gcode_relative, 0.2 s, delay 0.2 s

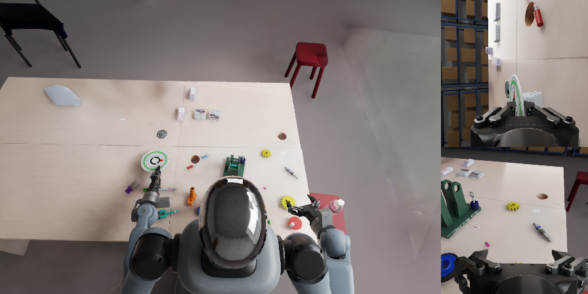R 300 -327 132, 78 21 -59, 25 -97 0, 103. L 472 341 57, 94 2 -34, -34 0 -94, 15. Camera -116 27 1247, 52 0 -85, 2 -100 1

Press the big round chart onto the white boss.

T2 G91 G1 X0.3 Y-0.3 Z0.8 A-0.1 B0.1 C0.0 S0.0
